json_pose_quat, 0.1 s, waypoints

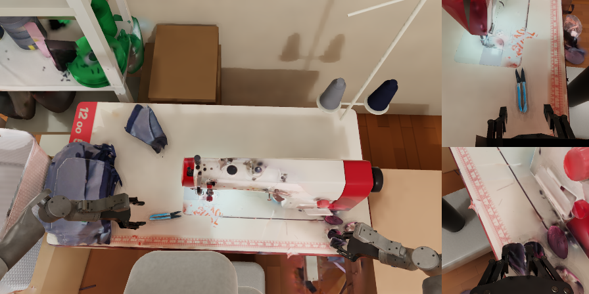R 240 -391 58, 27 67 -69, 92 -38 -1, 24. L 297 216 89, 13 -73 -67, -98 -18 0, 55. Camera 78 -42 1167, 39 2 -92, 4 -100 0
{"right": {"position": [0.240, -0.391, 0.058], "rotation": [0.221, -0.766, -0.509, -0.325], "gripper": 0.024}, "left": {"position": [0.297, 0.216, 0.089], "rotation": [0.262, 0.701, -0.586, 0.311], "gripper": 0.055}}

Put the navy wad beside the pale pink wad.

{"right": {"position": [0.242, -0.454, 0.055], "rotation": [0.210, -0.773, -0.497, -0.333], "gripper": 0.000}, "left": {"position": [0.296, 0.216, 0.089], "rotation": [0.262, 0.702, -0.586, 0.308]}}
